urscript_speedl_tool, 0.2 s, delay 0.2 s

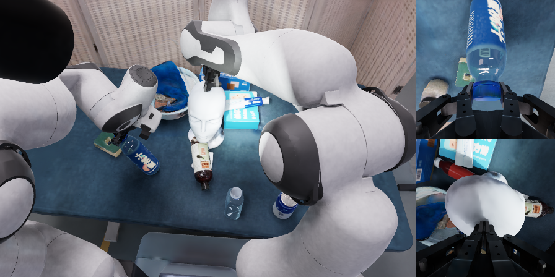R 2 713 665, -17 98 2, 26 6 -96, 1. L -281 807 531, -40 91 8, -25 -3 -97, 36. Camera 996, 0 84 54, 100 0 0

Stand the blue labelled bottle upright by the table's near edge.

speedl(in_tool([0.037, 0.021, -0.098, -0.09, 0.08, -0.15]), a=5) # right
rq_move(254) # right
speedl(in_tool([0.126, 0.218, -0.102, 0.13, -0.70, 0.24]), a=5) # left
rq_move(255) # left
